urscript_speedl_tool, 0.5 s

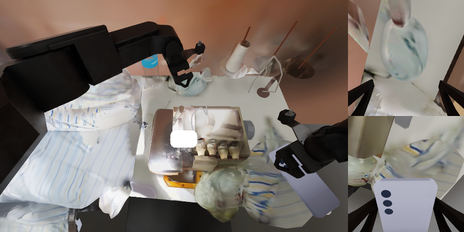R 312 420 104, -1 100 1, 91 1 42, 79. L 29 454 440, 26 96 8, 30 0 -95, 98. Base. Camera 577, 0 87 49, 100 0 0

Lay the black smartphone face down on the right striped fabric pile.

speedl(in_tool([-0.021, -0.015, 0.102, 0.00, 0.00, 0.01]), a=5) # right
rq_move(158) # right
speedl(in_tool([0.000, 0.000, 0.000, 0.00, 0.00, 0.00]), a=5) # left
rq_move(0) # left
set_base([0.000, 0.000, 0.000])
